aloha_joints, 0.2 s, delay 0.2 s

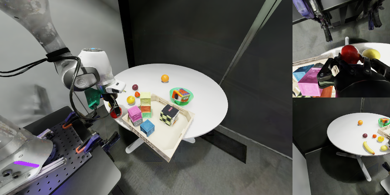R joints -6 14 -2 -160 -1 174 10, 365 -52 37, 0 -1 -100, 28 96 -1, 72. Camera 204 -440 468, 57 50 -65, 64 -76 -2
[-0.113, 0.238, -0.027, -2.794, -0.023, 3.042, 0.168, 0.81]

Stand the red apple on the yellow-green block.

[-0.133, 0.232, -0.008, -2.794, -0.010, 3.027, 0.153, 0.35]
